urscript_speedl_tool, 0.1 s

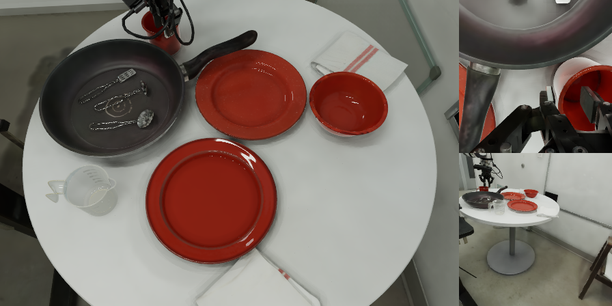R -147 543 600, -5 100 2, -64 -5 77, 35. Camera 640, 0 89 45, 100 -1 0

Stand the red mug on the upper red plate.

speedl(in_tool([0.000, -0.002, 0.031, -0.02, -0.02, 0.01]), a=5)
rq_move(156)
